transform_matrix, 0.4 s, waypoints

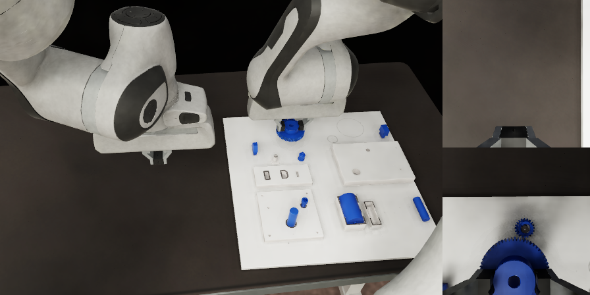R 537 -233 49, 0 0 -100, -6 -100 0, 33. L 409 56 129, 0 0 -100, -6 -100 0, 0. Camera -98 27 708, 66 -11 -74, -14 -99 2
right matrix: 0.998 -0.056 0.000 0.537 -0.056 -0.998 0.003 -0.233 0.000 -0.003 -1.000 0.049; gripper: 0.033
left matrix: 0.998 -0.057 0.004 0.409 -0.057 -0.998 -0.003 0.056 0.004 0.003 -1.000 0.129; gripper: 0.000

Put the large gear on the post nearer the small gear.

right matrix: 0.998 -0.055 -0.002 0.538 -0.055 -0.998 0.004 -0.232 -0.002 -0.004 -1.000 0.047; gripper: 0.000
left matrix: 0.998 -0.058 0.004 0.409 -0.058 -0.998 -0.003 0.056 0.005 0.003 -1.000 0.129
